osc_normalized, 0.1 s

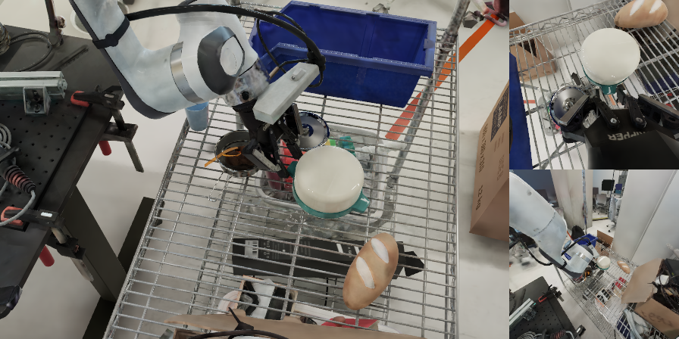R 702 133 13, 53 -17 -83, -32 -95 0, 43. Camera 796 -420 823, -16 53 -83, 96 28 0

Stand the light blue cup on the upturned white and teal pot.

[-0.001, 0.002, 0.002, 0.000, 0.000, 0.000, 0.00]
